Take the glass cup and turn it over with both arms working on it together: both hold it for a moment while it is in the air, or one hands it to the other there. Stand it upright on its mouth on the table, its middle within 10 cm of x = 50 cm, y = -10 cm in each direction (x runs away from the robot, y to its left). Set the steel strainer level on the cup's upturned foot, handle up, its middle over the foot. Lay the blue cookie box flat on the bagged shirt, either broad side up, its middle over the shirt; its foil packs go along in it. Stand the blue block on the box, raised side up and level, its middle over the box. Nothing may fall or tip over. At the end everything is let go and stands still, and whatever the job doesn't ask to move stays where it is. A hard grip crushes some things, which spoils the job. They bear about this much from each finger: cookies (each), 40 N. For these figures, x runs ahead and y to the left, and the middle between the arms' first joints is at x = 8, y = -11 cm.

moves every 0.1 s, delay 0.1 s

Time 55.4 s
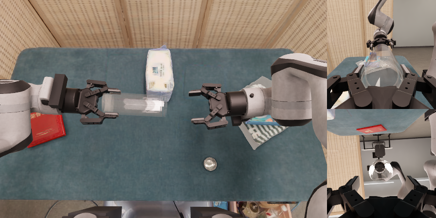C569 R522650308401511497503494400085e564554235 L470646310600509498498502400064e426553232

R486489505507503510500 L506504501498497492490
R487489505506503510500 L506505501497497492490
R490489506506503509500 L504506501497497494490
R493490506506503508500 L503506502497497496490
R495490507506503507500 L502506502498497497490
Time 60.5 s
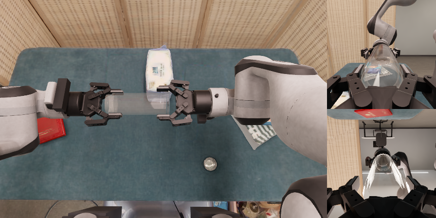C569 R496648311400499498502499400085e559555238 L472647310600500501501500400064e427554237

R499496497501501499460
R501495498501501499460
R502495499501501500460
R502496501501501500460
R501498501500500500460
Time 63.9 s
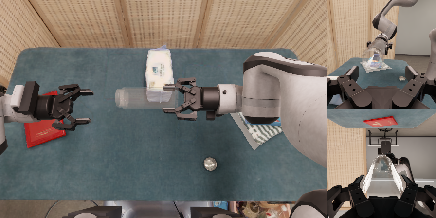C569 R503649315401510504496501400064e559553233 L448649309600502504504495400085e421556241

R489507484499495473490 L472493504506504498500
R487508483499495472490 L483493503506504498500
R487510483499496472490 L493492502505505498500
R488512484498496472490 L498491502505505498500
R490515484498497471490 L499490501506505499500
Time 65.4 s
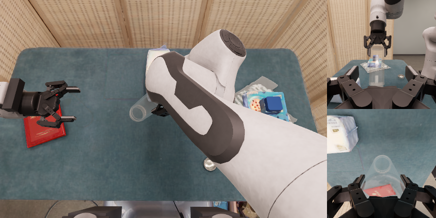C569 R495656315455589501498500400064e551550212 L439647310600500501501500400085e419559246

R496518499500497472490
R496520501499497472490
R498522503498497472490
R496531504497497478490
R494538506497497484490
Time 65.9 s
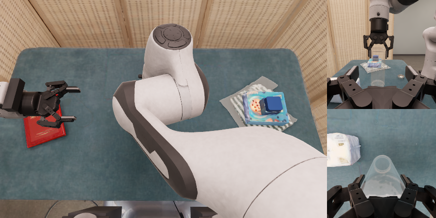C569 R494658314488599503498502400064e548550214 L439647310600500500500500400085e419559246

R496546505497497490490
R498548504497497493490
R499542503497496496490
R500537502498496497490
R500532500499496497490
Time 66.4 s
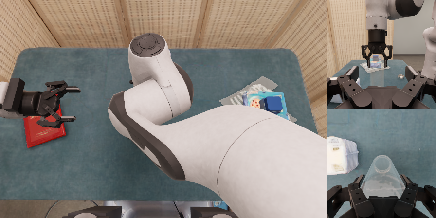C569 R493669316498600500497500400064e547552224 L439647310600500500500500400085e419559246

R500525499500496497490
R499522498500496497490
R500521497500496497490
R500521496499496497490
R500522495499496497490
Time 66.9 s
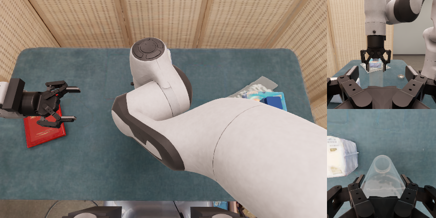C569 R492674317498600500496500400064e547553228 L439647310600500500500500400085e419559246

R500523495499495497490
R500524495500495497490
R500523495500495498490
R500523494500496498490
R501520494499496497490
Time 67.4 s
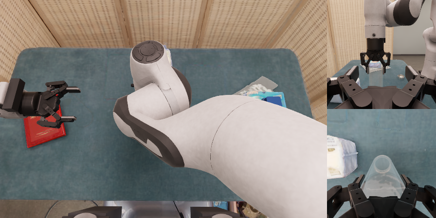C569 R492677317498600500497500400064e546553230 L439647310600500500500500400085e419559246

R501517494499496497490
R501515494499496497490
R501514495500496497490
R501514495500495497490
R501514495500495497490
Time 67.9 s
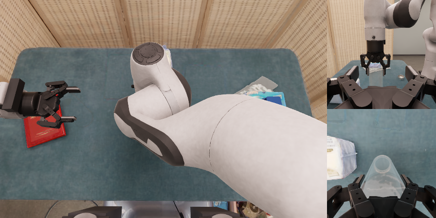C569 R492678317498600500497500400064e546553231 L439647309600499501501500400085e419559246

R500513494499496498490
R499510496
R500506497
R500506497
R501506497
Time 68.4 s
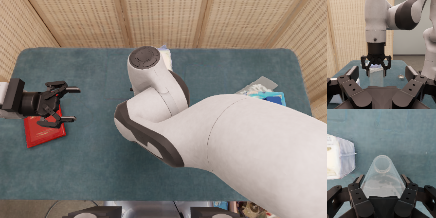C569 R492680316500600501500501400064e546554232 L439647309600499500501500400085e419559246

R501506497
R501503499499500500521
R500500500499500500521
R500486500499500500521
R500471500499500500514
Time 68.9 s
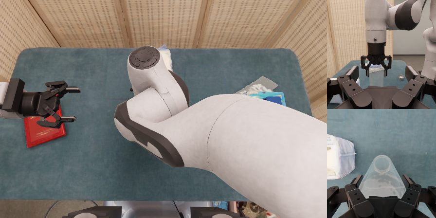C569 R492680316500600500501500400077e546554232 L439647309600499501501500400085e419559246

R501448500
R502428499
R513429488499497504500
R524438477499493507500
R527455474499492507500
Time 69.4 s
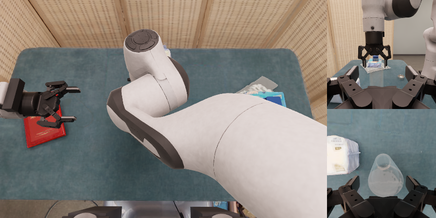C569 R493668318500600499501499400085e547552226 L439647309600500501501500400085e419559246

R535472468499491508500
R538483463498490510500
R541488460497489511500
R531488466498491509500
R528487466499491510500
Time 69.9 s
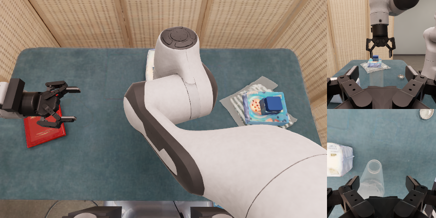C569 R506662310493600495511496401085e549550212 L439647309600500501501500400085e419559246

R526486464499489512500
R528487460499488514500
R531492458499488514500
R530497458499489514500
R527500458500489514500
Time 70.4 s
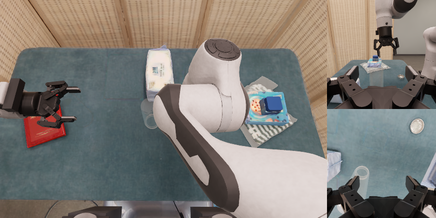C569 R520664301486598490523494403085e552550202 L439647309600500501501500400085e419559246

R523505460500489514500
R520509462500490514500
R519511464500490514500
R509505473501493512500
R509505475502493513500
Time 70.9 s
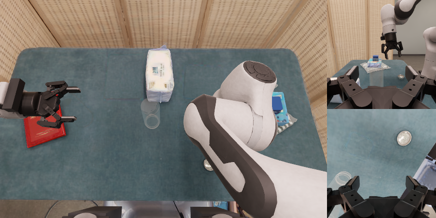C569 R534672289479596484533492406085e555551196 L439647309600500501501500400085e419559246

R511506476502493513500
R516510474503492514500
R511506480503494512500
R513508480503494512500
R514511480503493512500
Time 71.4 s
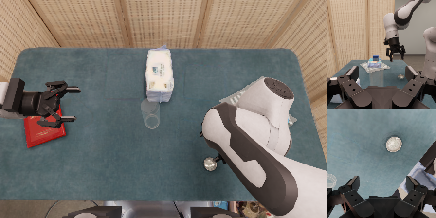C569 R542679281473594479541492409085e558551196 L439647310600500501501500400085e419559246

R517515479503492513500
R516523481503493512500
R513527485502494510500
R508528490501495508500
R504526494501496507500
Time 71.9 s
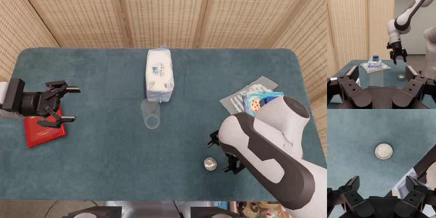C569 R550687273466592478547496412085e559551198 L439647310600500501501500400085e419559246

R499517499501497506500
R496514502501498506500
R493511504502499506500
R492509505503499506500
R491508506503499506500
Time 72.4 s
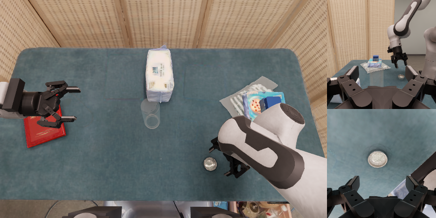C569 R553695271467591476550495413085e560550208 L439647310600500501501500400085e419559246

R490508505502499506500
R490508505502500506500
R489508505502500506500
R490507506502499506500
R490504506502499506500
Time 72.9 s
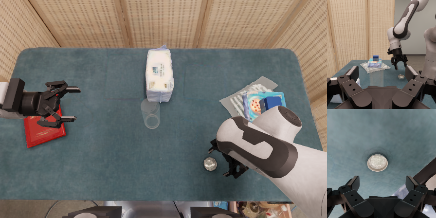C569 R553699271467591476550495413085e560550212 L439647310600500501501500400085e419559246

R490501506503499506500
R490498508503500506500
R490497508503500505500
R490496508503500505500
R490496508503500505500
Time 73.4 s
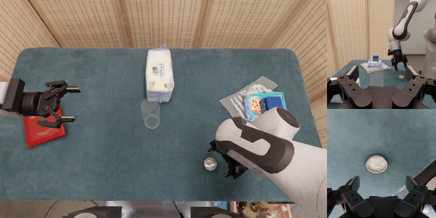C569 R552700271466591476550496414085e560550214 L439647310600500501501500400085e419559246

R492497507502499505500
R495497505502500504500
R497498503
hold
hold
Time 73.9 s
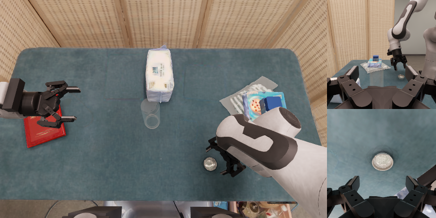C569 R550699273462590478550500413085e561550214 L439647310600500501501500400085e419559246

hold
hold
R499510499499500500495
R499518499499500500495
R500524499
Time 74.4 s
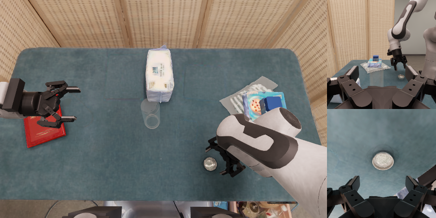C569 R550700272461590478550501413082e561550216 L439647310600500501501500400085e419559246

R502522500
R503521501499499498495
R503519502500499498495
R502516503501499498495
R502515502
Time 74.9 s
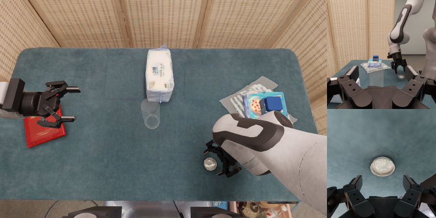C569 R549706272461589477550500413075e560551225 L439647310600500501501500400085e419559246

R502513501
R502513501
R501512501
R501511502
R501508502
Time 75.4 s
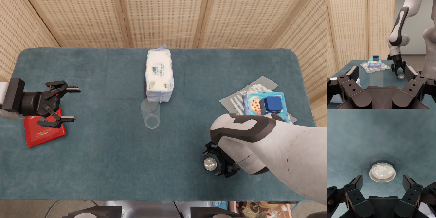C569 R549710272461589478550500414074e559552231 L439647310600500501501500400085e419559246

R501505502
R501503502
R500502502
R500502502
hold
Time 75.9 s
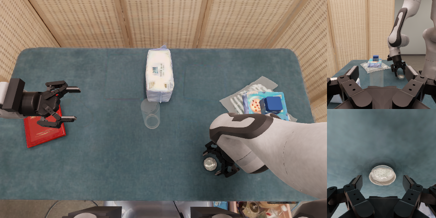C569 R550712272461589477550500414074e559553233 L439647310600500501501500400085e419559246

hold
hold
R501501499500501500487
R501500499500501500487
R501500499500500500489
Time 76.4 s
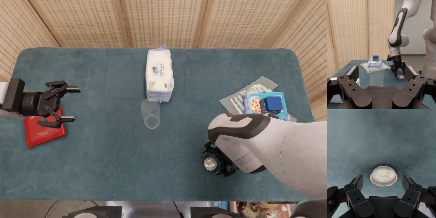C569 R549712272462590478551500414067e558553233 L439647310600500501501500400085e419559246

hold
hold
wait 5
R501499499500500500460
R501499499500500500460
R501499499500500500460
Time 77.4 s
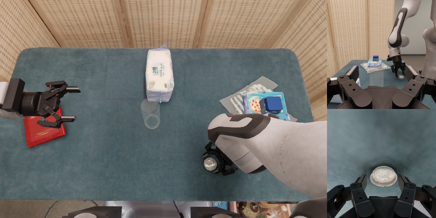C569 R549712272462590478551500414053e558553233 L439647310600500501501500400085e419559246

R501499499500500500460
R501499499500500500460
R501499499500500500460
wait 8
R499486499
R499473500
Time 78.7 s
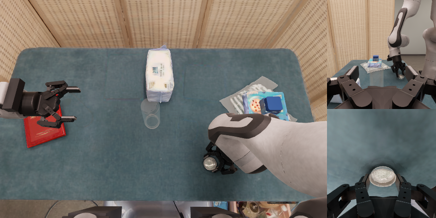C569 R550712272462590478551500414047e558553232 L439647310600500501501500400085e419559246

R491454505
R482437512500503501490
R471429521502504501490
R463427527503504501490
R458429530502503500490
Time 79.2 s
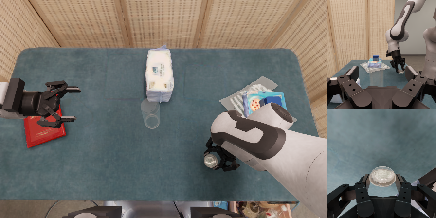C569 R547699275463589475552499415047e560550218 L439647310600500501501500400085e419559246

R456432531
R455436532
R454438532
R454439532
R454439531
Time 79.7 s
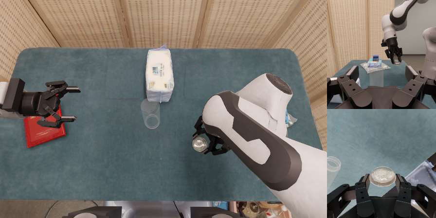C569 R531674287462590478551501414047e559550202 L439647310600500501501500400085e419559246

R452443532
R450447533
R450459532
R450470531
R453482529497501501490
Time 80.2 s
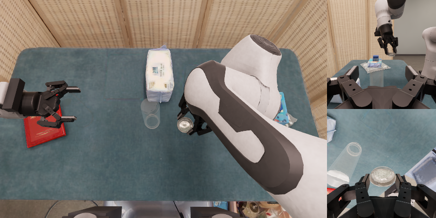C569 R519657297463591480551502414047e558550202 L439647310600500501501500400085e419559246

R452492531496501501490
R449497533495502502490
R446499535495502502490
R446502536496502503490
R448505533497503503490
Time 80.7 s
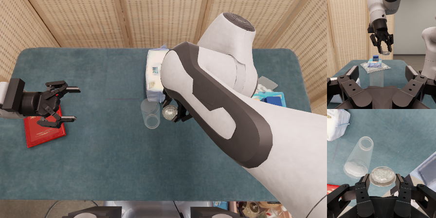C569 R507654306465591479553501415047e555550211 L439647310600500501501500400085e419559246

R453506529497503503490
R460505523497503503490
R467507517497503503490
R472508513497503503490
R475508510498504503490
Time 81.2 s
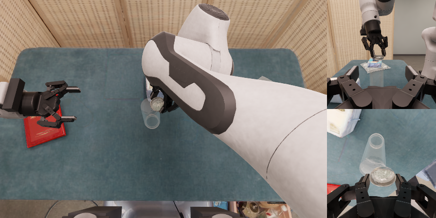C569 R498657314465591478553500415047e552551222 L439647310600500501501500400085e419559246

R476507508498504503490
R477506507498503503490
R478506505498503503490
R479506505498503503490
R479507505498503503490
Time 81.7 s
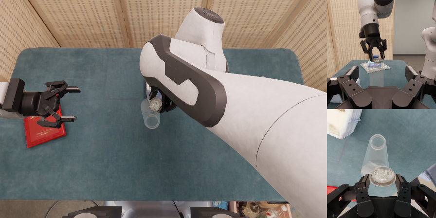C569 R497661315465591478553500415047e551552226 L439647310600500501501500400085e419559246

R479505505498503503490
R480503504498503503490
R480500504499503503490
R480499504499503504490
R480498504499502504490
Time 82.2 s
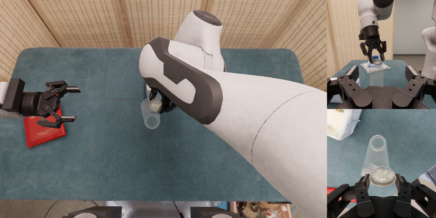C569 R497663315465591478552499415047e551552227 L439647310600500501501500400085e419559246

R480498503499502503490
R484499503499501502490
R489499503
R494500503
R499500503
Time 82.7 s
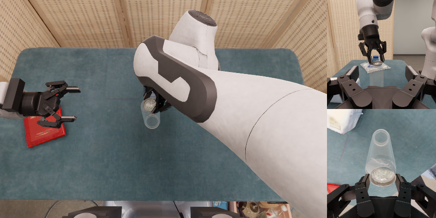C569 R491662316463590478551500414047e550552228 L439647310600500501501500400085e419559246

R502500502
R503499501
R503499500
R502499499
R501499498
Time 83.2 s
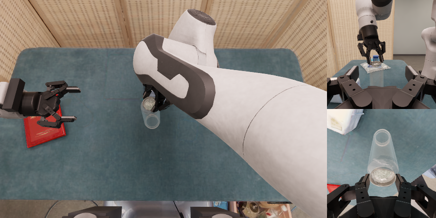C569 R491663317462590478551500414047e550552229 L439647310600500501501500400085e419559246

R501499498
R501499498
R501499498
R501499498
R501499498
R501499498
R501499498
R501499498
R501499498
R501499498
R501500498
R501501499
R501504499
R501506499
R501507499
R501508499
R500507500
R500506501
R500506502
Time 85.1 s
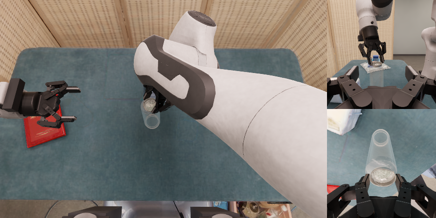C569 R492663316463590477551499414047e550552229 L439647310600500501501500400085e419559246

R500505502
R500505502501500501538
R499505502501500501538
R499504502501500501538
R499503502501500501530
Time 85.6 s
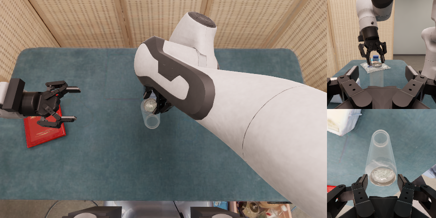C569 R492664316463590477550499413061e550552229 L439647310600500501501500400085e419559246

R498502502500499501518
R498502501500499501506
R499501501
hold
hold
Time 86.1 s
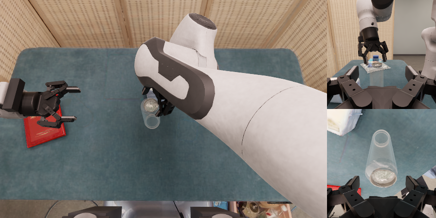C569 R492665316462590478551500414085e550553230 L439647310600500501501500400085e419559246

hold
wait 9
R500489499
R500477499
R505461496
R511448492
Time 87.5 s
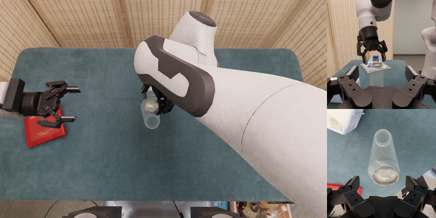C569 R491663317461589477551500414085e550552229 L439647310600500501501500400085e419559246

R525443482
R538443474500502497500
R544452470500503496500
R545462469501503495500
R534478473501502494500
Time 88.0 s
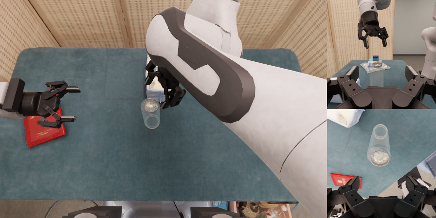C569 R497645315458588476552502415085e553551221 L439647310600500501501500400085e419559246

R524491477500502494500
R516499482500501494500
R513503485499501494500
R513503487500501494500
R512502488500501494500
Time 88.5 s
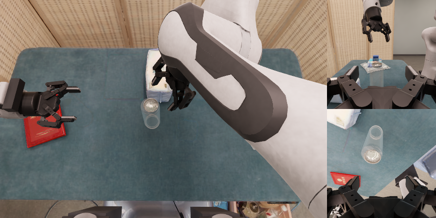C569 R502641312459588477552502414085e555550214 L439647310600500501501500400085e419559246

R510500489500502495500
R507497491500502497500
R504496493
R501497496
R500500499
